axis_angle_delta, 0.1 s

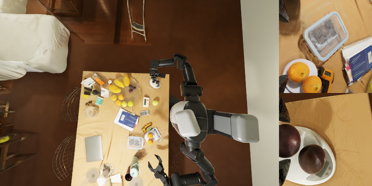R 220 -433 57, -20 3 -98, 18 98 0, 69. L 258 465 199, 49 -42 -77, -64 -76 0, 92. Camera 413 -121 1294, 0 -10 -100, -100 -4 0

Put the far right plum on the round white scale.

right position: 0.2 0.0 4.5; rotation: 0.56 -0.75 -0.35 0.3; gripper: 6.9
left position: 0.0 0.0 0.0
